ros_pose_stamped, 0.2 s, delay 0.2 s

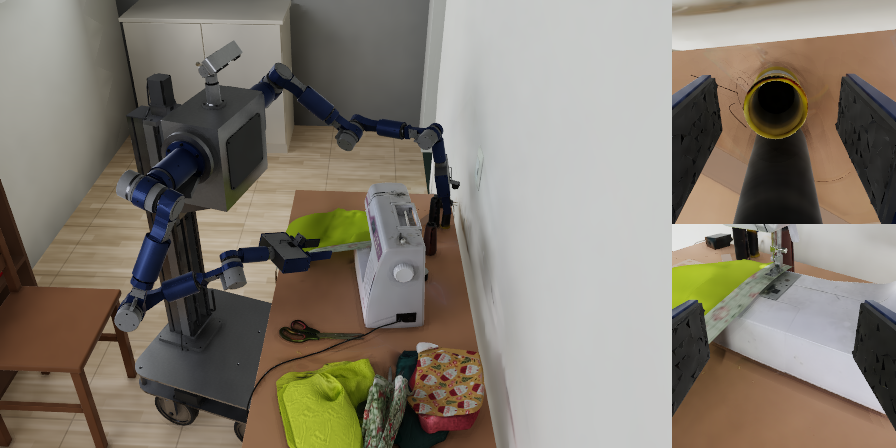R 351 -66 182, 59 75 -29, 79 -62 1, 62. L 638 442 88, 22 5 -97, 21 -98 0, 50. Camera 907 -1476 1309, -28 78 -56, 94 34 0
right_pose: {position: {x: 0.3511, y: -0.0664, z: 0.1822}, orientation: {x: -0.721, y: -0.353, z: -0.537, w: 0.259}}
right_gripper: {position: 0.0617}
left_pose: {position: {x: 0.6384, y: 0.4417, z: 0.0884}, orientation: {x: -0.988, y: -0.104, z: -0.112, w: 0.014}}
left_gripper: {position: 0.0503}

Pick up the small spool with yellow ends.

right_pose: {position: {x: 0.3512, y: -0.0664, z: 0.1823}, orientation: {x: -0.721, y: -0.353, z: -0.537, w: 0.259}}
right_gripper: {position: 0.0622}
left_pose: {position: {x: 0.6385, y: 0.4416, z: 0.0765}, orientation: {x: -0.988, y: -0.104, z: -0.113, w: 0.018}}
left_gripper: {position: 0.0500}
